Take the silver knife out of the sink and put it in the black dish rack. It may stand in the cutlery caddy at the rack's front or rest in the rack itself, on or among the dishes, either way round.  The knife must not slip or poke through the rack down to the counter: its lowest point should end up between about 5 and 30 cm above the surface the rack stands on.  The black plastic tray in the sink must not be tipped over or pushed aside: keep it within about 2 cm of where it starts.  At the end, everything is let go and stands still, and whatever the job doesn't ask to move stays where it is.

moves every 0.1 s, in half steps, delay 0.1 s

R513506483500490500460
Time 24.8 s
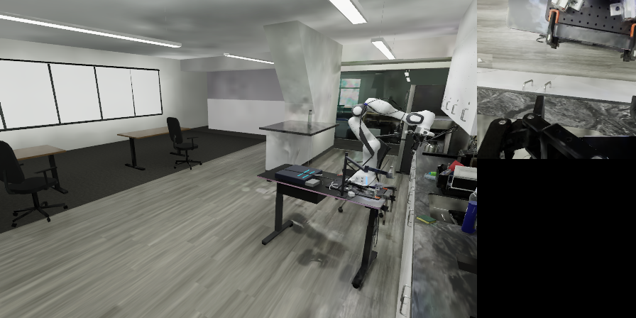C515 R843626732474596496550518585088e763543801

R525514466498482498460
R540524443498470498460
R552530426496462498460
R547528429498464498460
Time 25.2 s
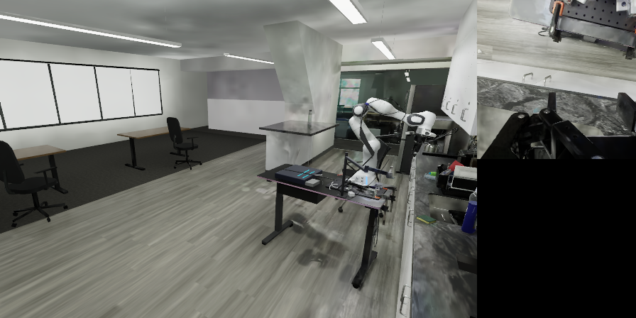C515 R846628729475597493543518589061e765542799

R554528426498462498466
R558528424498460498475
R553520432498464498485
R557524430498462498495
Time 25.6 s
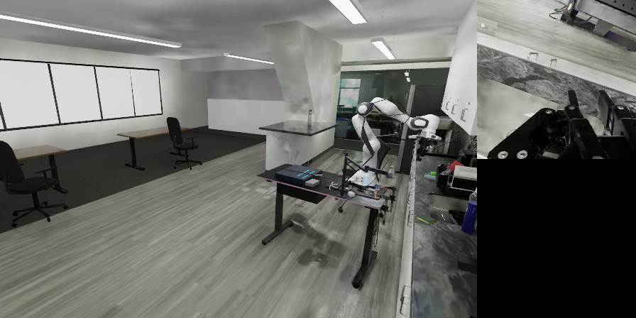C515 R852633719478597488527518595024e771539793

R560528426498458498500
R553524436496464498500
R555530434498462498500
R559534430496458498500
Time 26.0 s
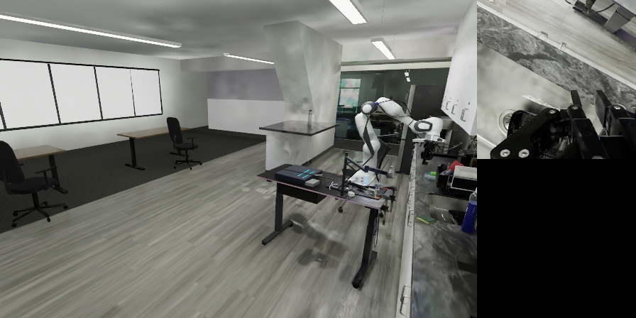C515 R859638711482597484510518598021e777537787

R553528440498464498500
R555534438498462498500
R559540434498458498500
R550532444498464498500
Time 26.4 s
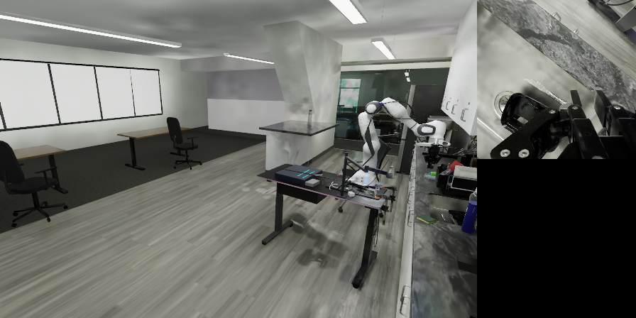C515 R866644702487597480491519598021e784536781

R552542444498462496500
R557548442496458496500
R548538449496464496500
R548548451498460498500
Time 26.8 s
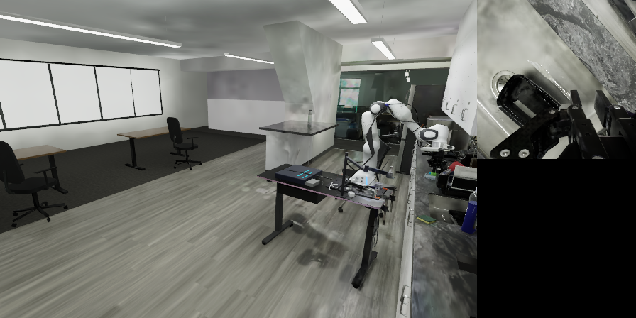C515 R872652696493597478474519595021e791536775

R552556454498458496500
R545546459498464496500
R545558463498462496500
R547566467498460496500
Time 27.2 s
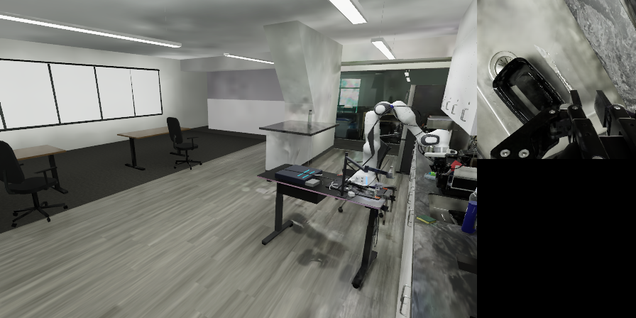C515 R877659692498598478460519589021e797537770

R542560471498464496500
R542570473498464496500
R542576473498464496500
R540574473498466496500
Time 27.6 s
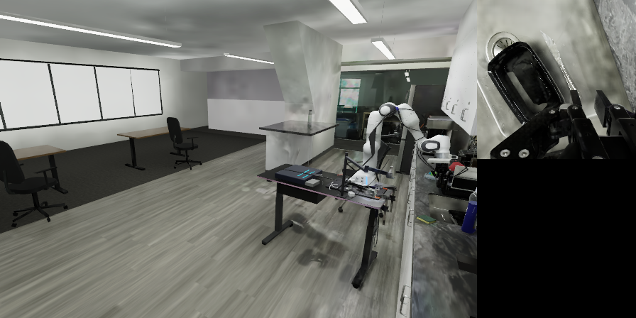C515 R882670689504597478443520580021e805539763

R538580473500466496500
R536584473500466496500
R536586471500468494500
R534590471500470494500
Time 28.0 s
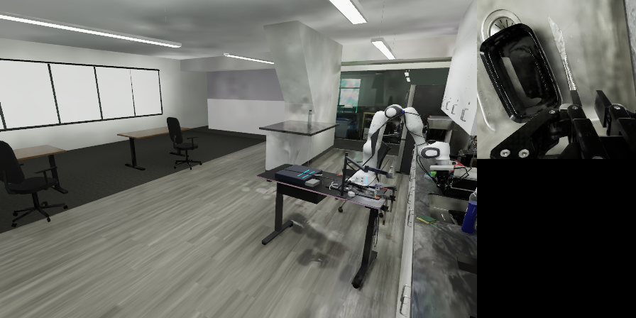C515 R885682688508598479431520569021e814543756

R534594473500470494500
R536596475500470494500
R536596477502472494500
R534592478502474494500
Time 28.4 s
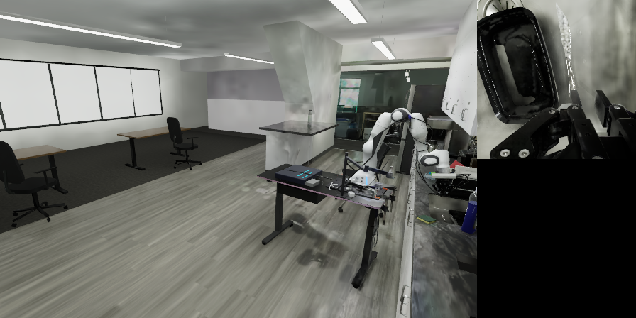C515 R887695686511598481423520560021e821549748

R532580478500478494500
R530568480500482494500
R525546482498486494500
R525536484498488494500
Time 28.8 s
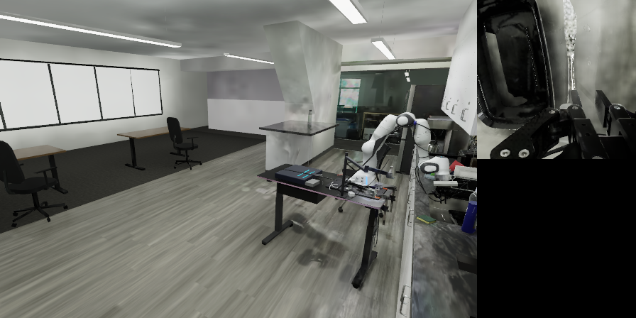C515 R889708685514598484417520552021e827556740

R521528484498488494500
R519524485498490494500
R517520485498490496500
R517518487498492496500
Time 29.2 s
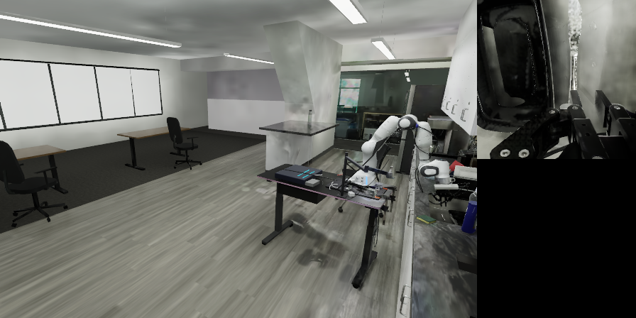C515 R890712685515598485415520549021e829560737

R517518487498492496500
R517518487498492496500
R517516487498492494500
R515510487498492494500
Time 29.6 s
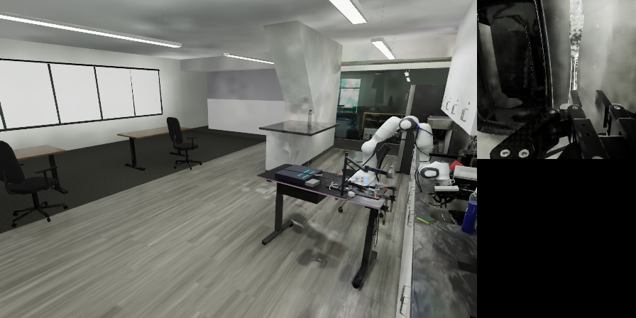C515 R891715685515598486414520548021e830562735

R513504487498494496500
R513500489498494496500
R513496489496496496500
R513496491498496496500
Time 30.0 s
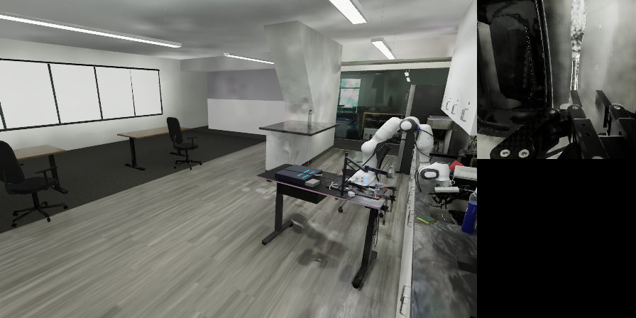C515 R891716684516598486414521546021e831563734

R511498491
R506500494
R502500496
hold
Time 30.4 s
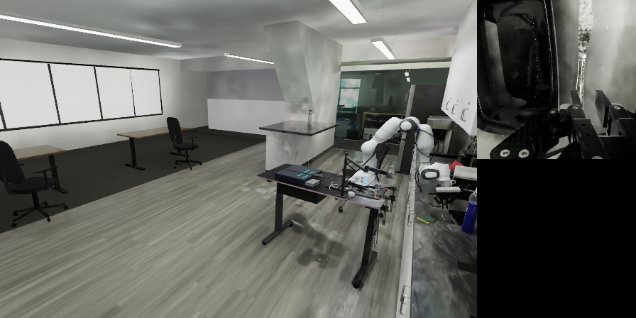C515 R892716683517597485414522545021e830563733

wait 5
R500512496
R501526492
R501546486500502498500
R504564478
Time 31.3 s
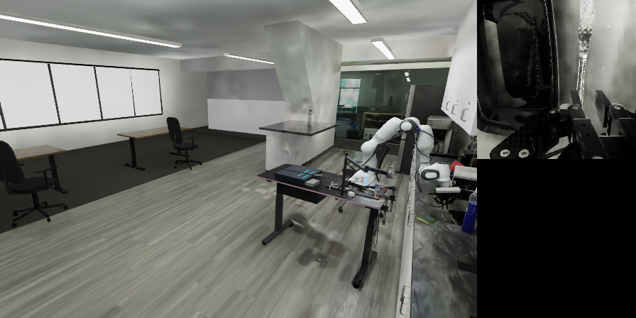C515 R893717683518597486414522545021e831565732

R502574476
R502574476
R504562478500502498500
R504550480
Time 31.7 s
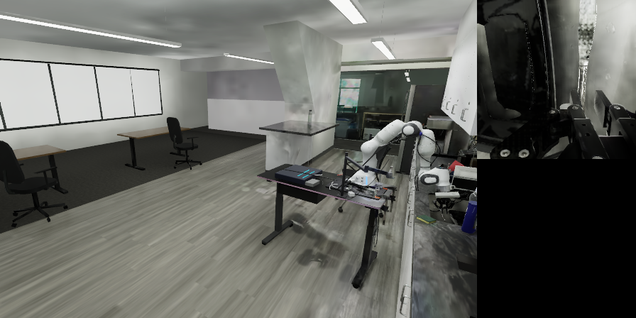C515 R893727682519597487414523546021e834572727

R503540482
R503530486
R503526490
R503522492
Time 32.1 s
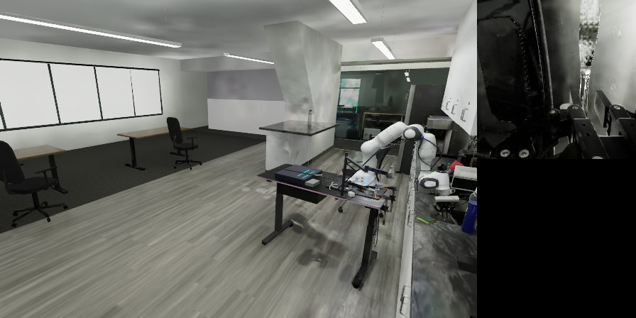C515 R893733680519597487415523547021e836577725

R501516492
R501514492
R499514492
R499514492
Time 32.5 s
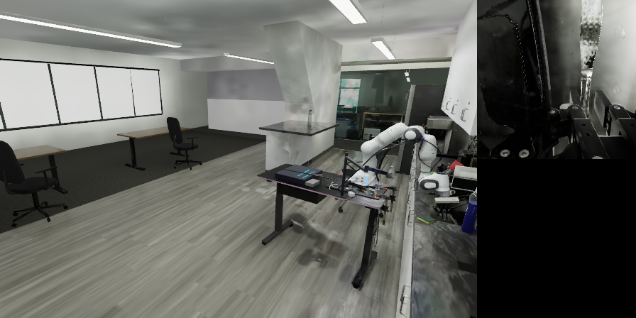C515 R893734680519597487415523547021e836579724

R498514494
R496514494
R496512494
R497510492
